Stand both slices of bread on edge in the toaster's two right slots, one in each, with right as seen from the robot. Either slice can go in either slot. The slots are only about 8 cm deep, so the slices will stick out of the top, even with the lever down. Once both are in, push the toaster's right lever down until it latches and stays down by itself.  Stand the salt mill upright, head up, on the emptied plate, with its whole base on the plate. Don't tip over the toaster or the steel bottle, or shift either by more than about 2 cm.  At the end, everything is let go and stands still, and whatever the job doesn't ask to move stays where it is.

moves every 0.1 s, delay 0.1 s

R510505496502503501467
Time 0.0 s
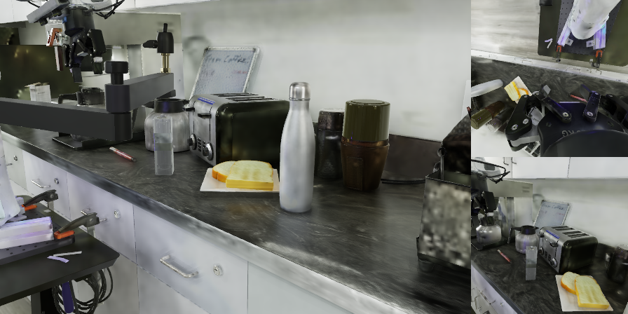C514 R409519519516596477424526559088e313448450

R520510493504506501467
R534515488511515503469
R544519485516523505479
R551522483519529506489
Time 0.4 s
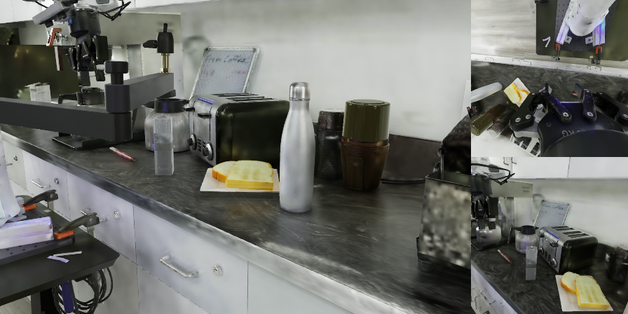C514 R414521517512598482429521567062e314446452

R553522483520531507500
R555521485520532507500
R558519485520533508500
R561519484520534508500
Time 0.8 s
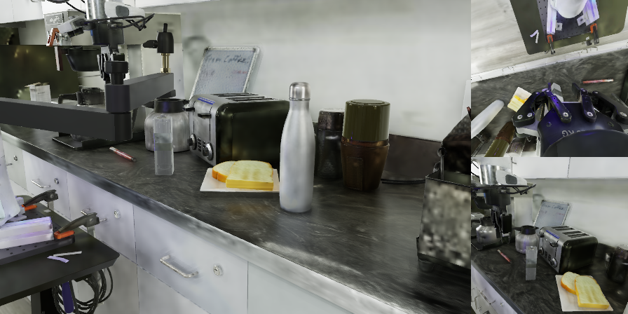C514 R428528511503600501451500587055e320440459

R564520483519534508500
R565521481518534507500
R566522480518534507500
R565523479517534507500
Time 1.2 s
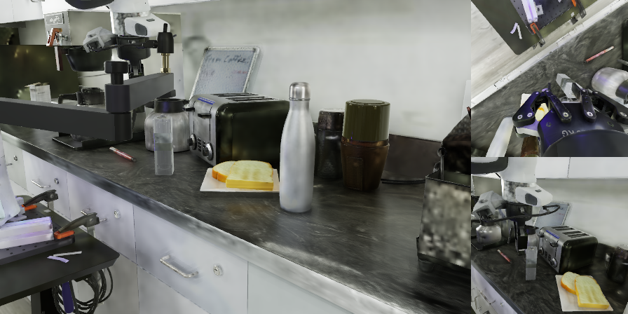C514 R442533506499598521479480596055e332434463

R564524479517534507500
R561525480516533506500
R559526481515532505500
R556527482514532504500
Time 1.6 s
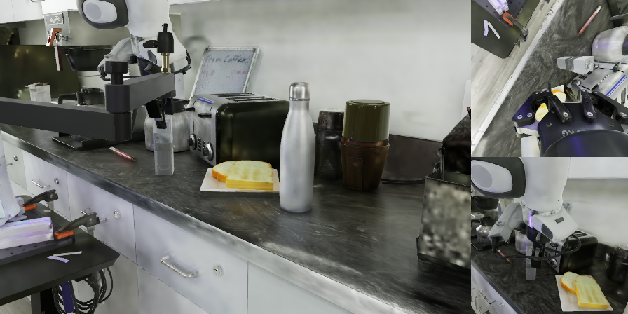C514 R461541499504591542521458588055e350430470

R553527482514533504500
R549527483514533503500
R546527483513533503500
R543527484512533503500
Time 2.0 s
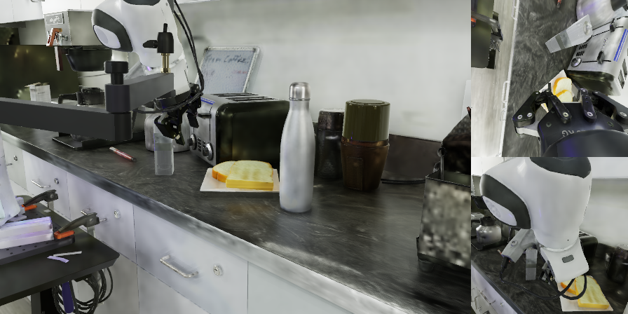C514 R472547495515583554549447569055e363429476

R540526484512534502500
R537526486512534502500
R534526486512534502500
R531525486512534502500
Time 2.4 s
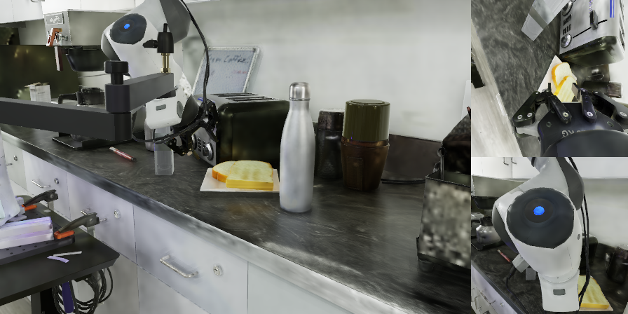C514 R484555492535574558573440533055e376432485

R530524487512534502500
R525521489510530501500
R521518491509526501500
R519516493505517500500
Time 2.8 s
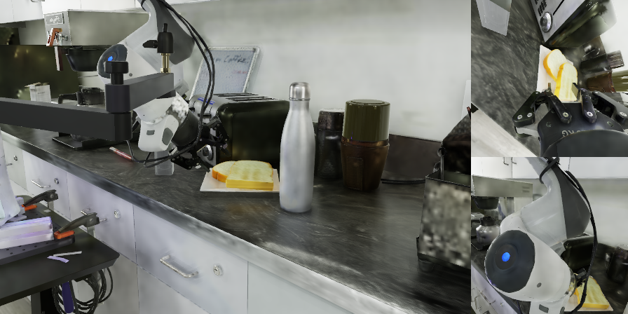C514 R491562489553567553579439498055e384435491

R518515494502510500500
R514510494500505499500
R511505496
R508501497
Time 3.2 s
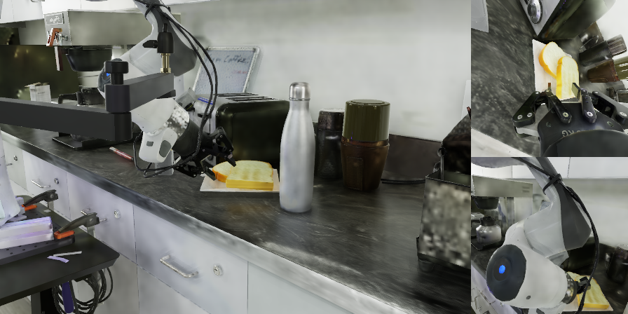C514 R494567488557566549579440487055e389437494

R506498498
R505497498
R505497499
R504498499
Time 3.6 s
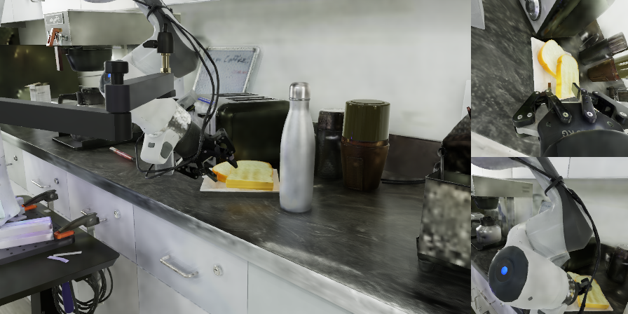C514 R495567488558566548579440486055e390438495

R502499500
hold
hold
hold
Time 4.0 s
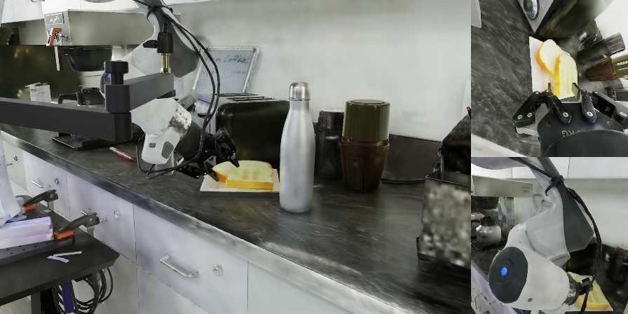C514 R496567487559565548578439486055e390438495

R502502501
R505504501
R507505500
R508507500
R509508500
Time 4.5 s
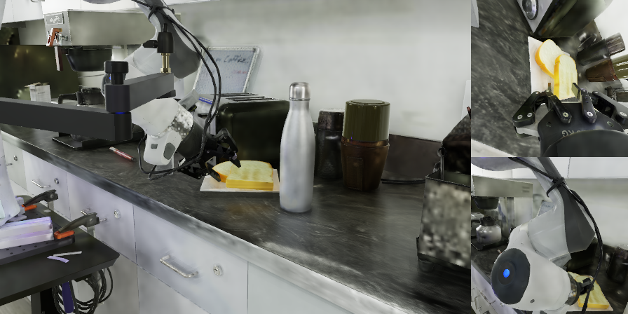C514 R497567488559564548578439486055e391439495

R509508500
R509508500
R509507500
R509506500
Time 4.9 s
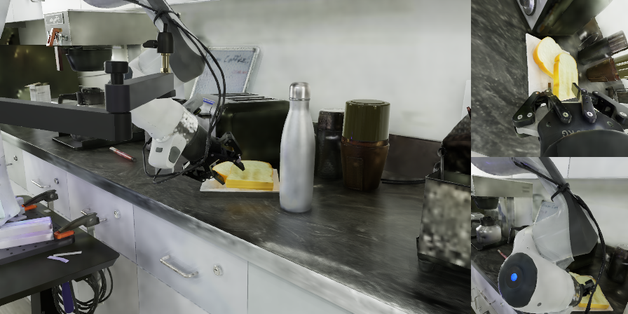C514 R500569488559565548578439486055e394440497

R509506500
R509505499
R510506499
R509505499
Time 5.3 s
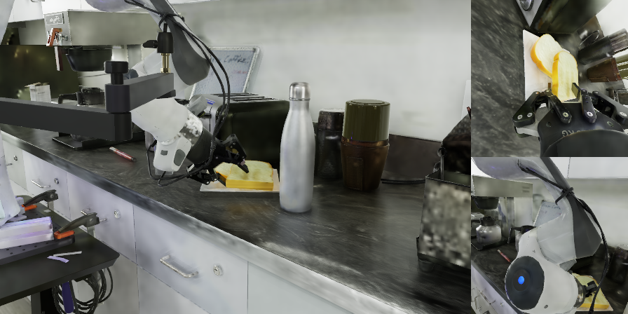C514 R502571488559565548578439487055e396442498

R507504499
R504503499
R502501500
hold
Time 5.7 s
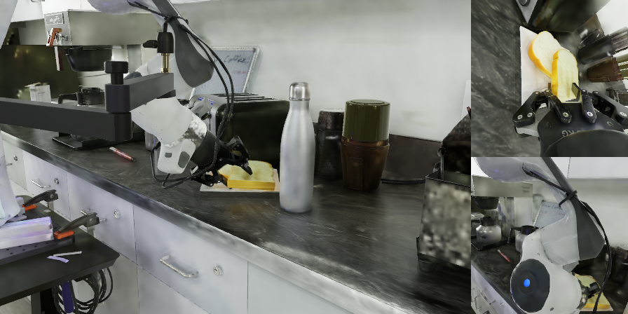C514 R504572488559565548578438487055e398443499

R498498499501501502460
R496495499501501502460
R496485499501501502460
R496475500501501502460
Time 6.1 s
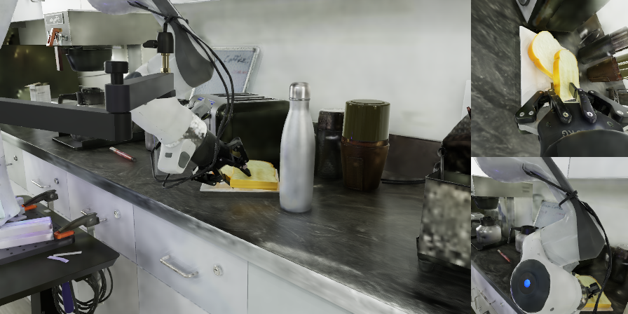C514 R504572488559564548578438487038e398443498

R500460500501501502467
R503450500501501502473
R504441500500501503478
R505436500499501503482
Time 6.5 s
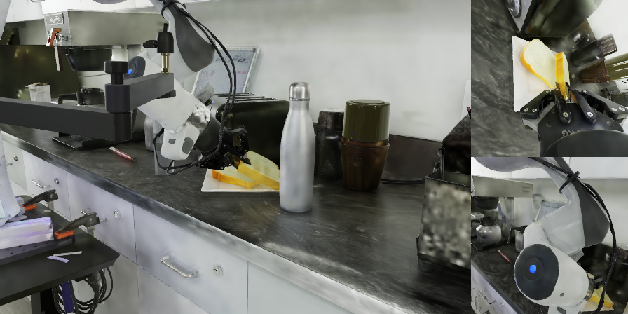C514 R506561488559563550577438487017e393440495

R500452501499502503486
R497470502500502502489
R493487502500502502489
R491497501499501503489
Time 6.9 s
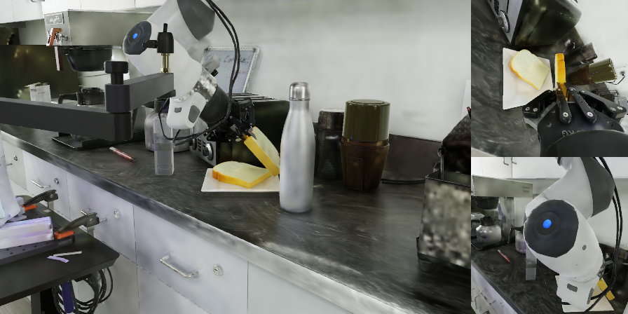C514 R509548488560563550577438486012e386435492

R490500501499501503490
R490500501499501503490
R492499502
R494497501
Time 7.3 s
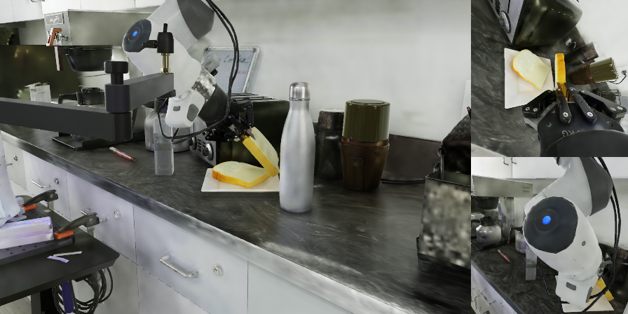C514 R508548488559564549578439486012e385435491

R496496501
R498497500
hold
hold
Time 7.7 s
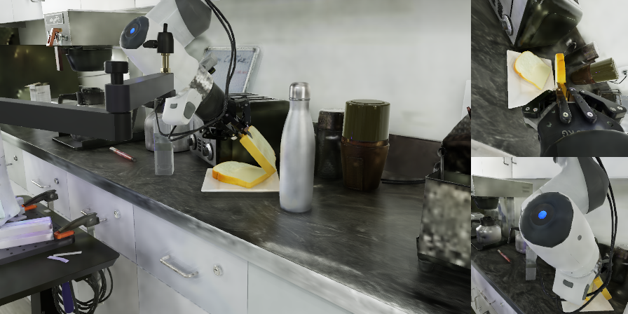C514 R507547488559565549578440486012e383434491

hold
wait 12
R501489504497498498490
R501476508494496496490
R502458514487490489490
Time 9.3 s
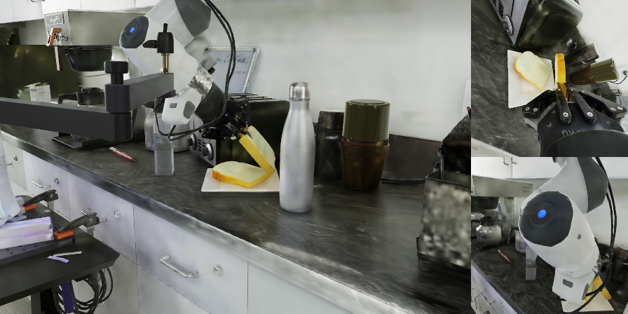C514 R507547488558565548578439488012e382434490

R502442518483485483490
R500432522479482479490
R497428524478480477490
R493430529477479477490
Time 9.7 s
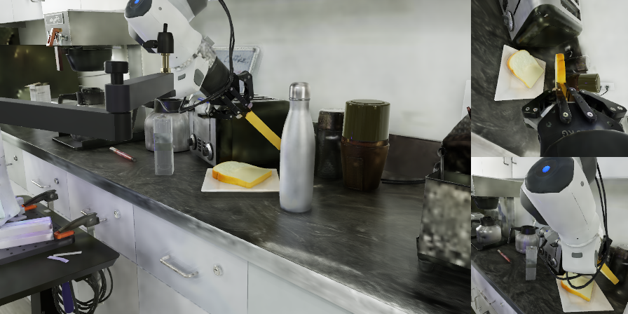C514 R509536492560567544571430507012e376432488

R489435532476479478490
R485443538475479479490
R482448542475479479490
R480456547474479480490
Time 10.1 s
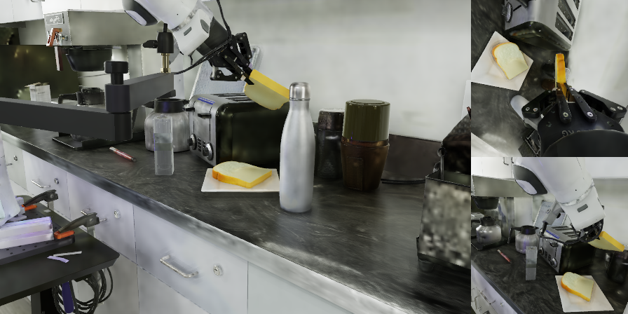C514 R511516502566563540550423540012e365429482

R479462549473479480490
R478469552473479481490
R478475554472479481490
R478483555472479482490
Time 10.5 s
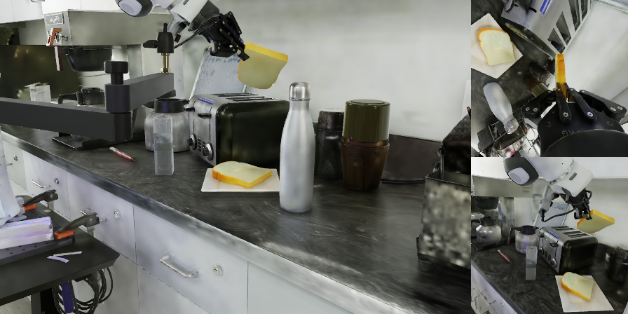C514 R508502518571560538523430568012e359428480

R479490555471479482490
R481498553470480483490
R484503550469480483490
R490512543469481484490
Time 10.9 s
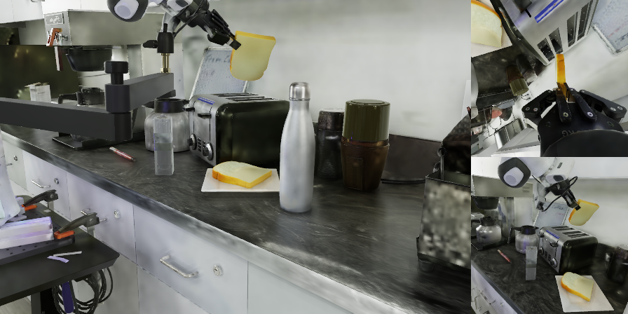C514 R501495541574556537490455589012e357428483

R496519537469481485490
R502523524472484487490
R506523515475486489490
R510522506482491492490
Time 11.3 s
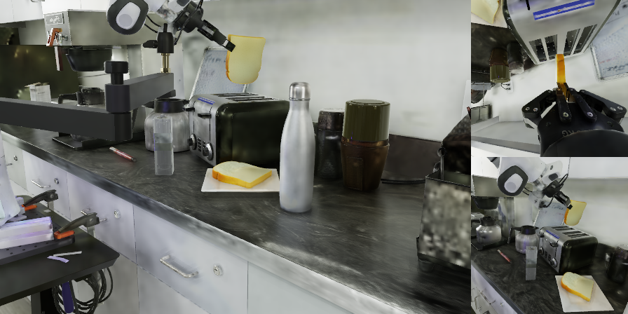C514 R498498555576555536469481593012e358428490

R512519502488495495490
R512513498493498497490
R511508496496499499490
R509504494
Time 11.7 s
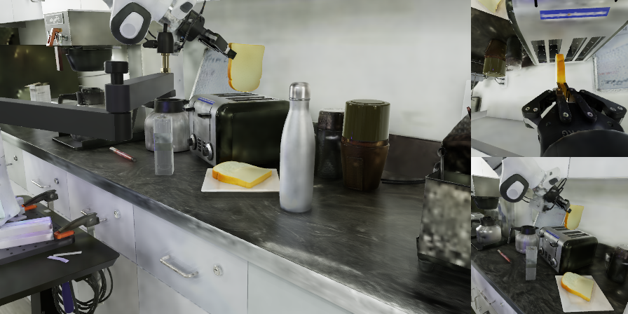C514 R499503559576555535461496592012e362429494

R508502494
R507502493
R507502493
R506503494
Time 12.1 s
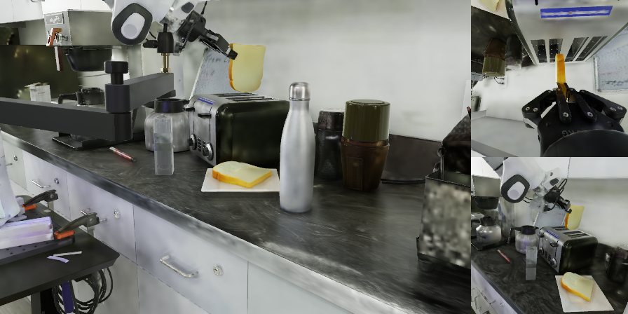C514 R500504558576554534461497592012e363429494

R504502496
R502502498
hold
hold
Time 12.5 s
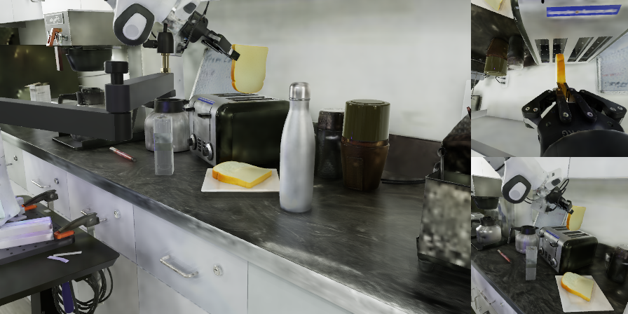C514 R501504557577555533461498592012e364429495

hold
hold
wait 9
R499503500
R499508500
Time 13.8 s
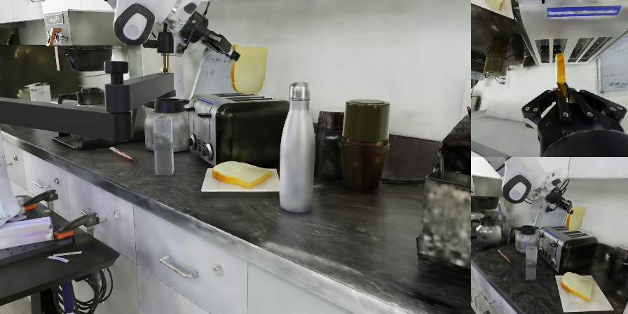C514 R501504557576555534461498592012e364429494

R499517499
R498526499
R498535498
R498540499
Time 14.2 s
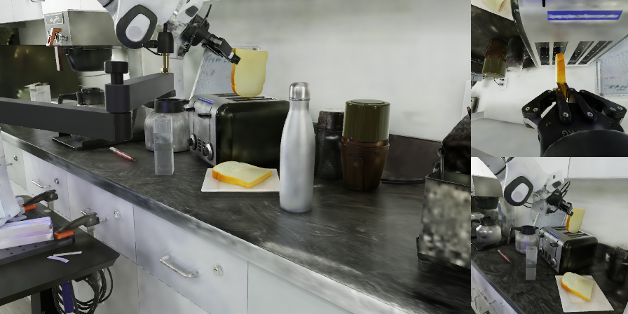C514 R502508557575556534460499592012e366430494

R498541500501502498490
R499541500502502498490
R499536501502501498490
R500531501
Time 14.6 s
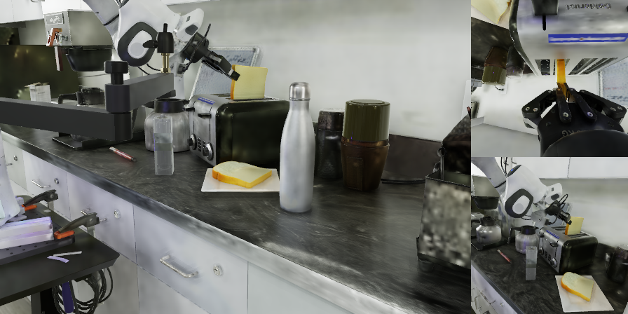C514 R501519557575557533460499592012e372431497

R500522499
R500516498502502498490
R500509497502502498490
R499504498502501498490
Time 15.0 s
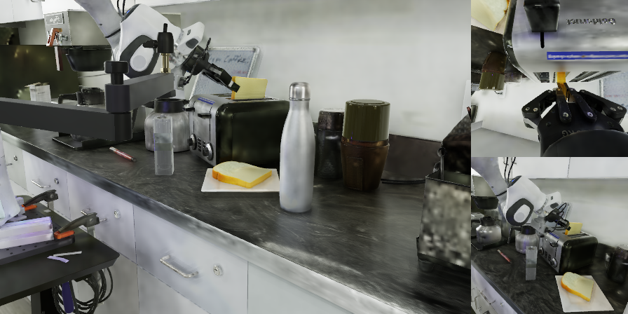C514 R501527557575557533460499592012e377433499

R499501498
R499500498
R499500497
R499500497
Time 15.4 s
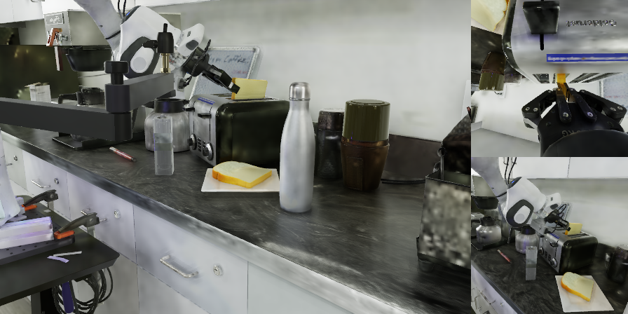C514 R501527558576556533460499592012e378434500

R499502497
R499502497
R499502499
hold
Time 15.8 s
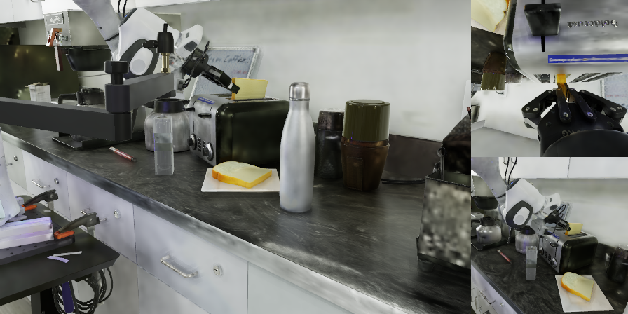C514 R501527557577555533461498592012e378434500

hold
hold
hold
hold
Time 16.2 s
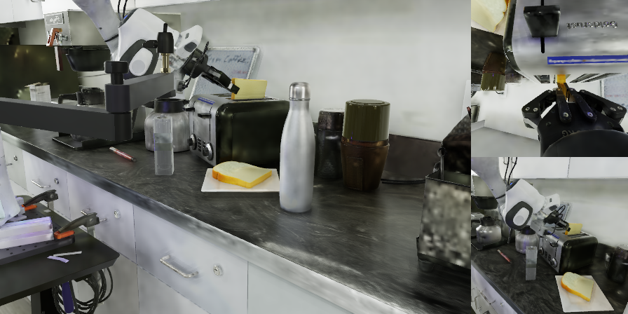C514 R501527557577555534461498592012e379434500

hold
hold
R500499499500501500535
R499499499500501500535
R497497498500501500534
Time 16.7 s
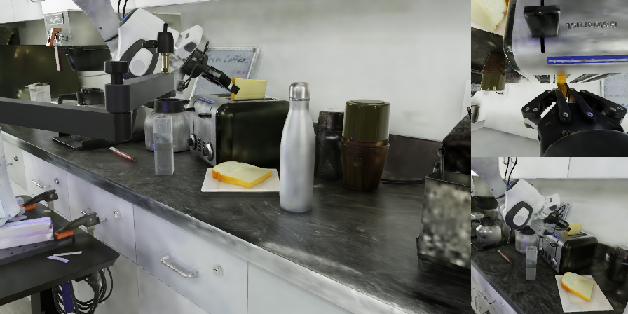C514 R501527557577555534461498592013e379434500

R494495497500500500524
R486490494499500500515
R478485491499500500506
R475481481495499502500
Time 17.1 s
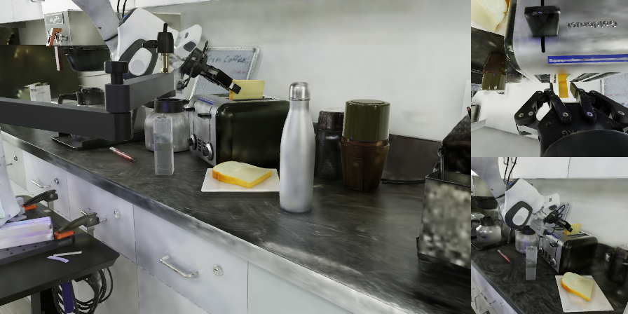C514 R501527557577554534461498592046e378434500

R474480473491498505500
R485484453484496510500
R495488437479494515500
R509496425479492518500
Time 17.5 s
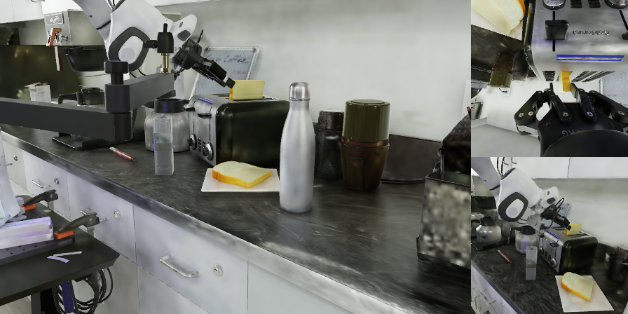C514 R497523548574561530460504592046e369430494

R519503423481490519500
R529515433485486521500
R535526446488484522500
R540540464492480523500
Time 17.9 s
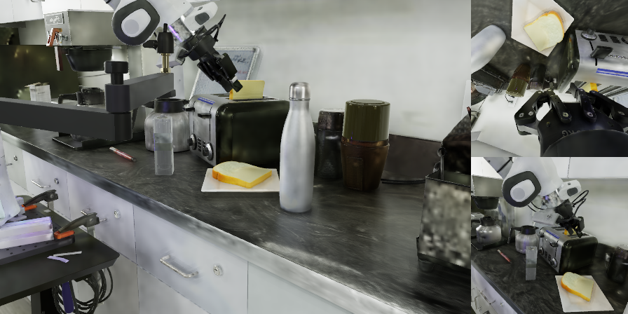C514 R501525523557579521452512587046e365429488

R545552475493478523500
R545565492494476522500
R545573502494474520500
R538573513494475516500
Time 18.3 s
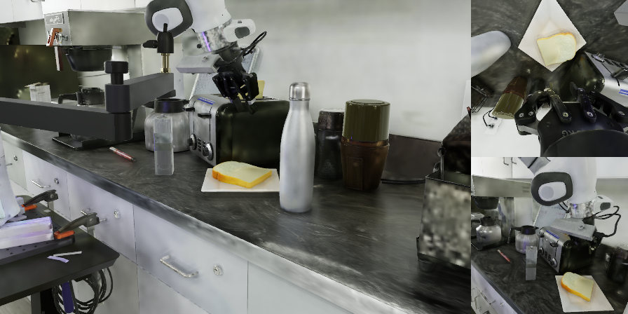C514 R509539512532592524434503575046e380434492

R532569519495476512500
R524557522496479509500
R517546522496481506500
R513531516498486504500
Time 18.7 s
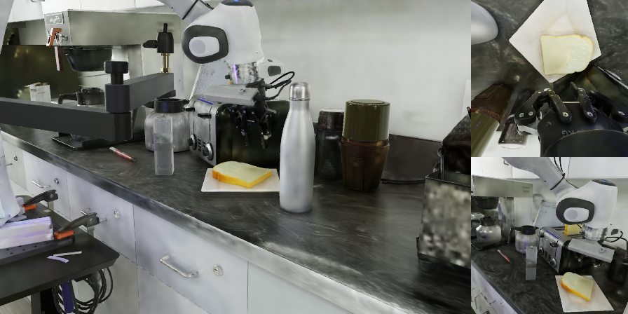C514 R515558515516596523421499561046e398443498

R509521511499490502500
R507510506500493502500
R505503503500495501500
R504499503501496501500
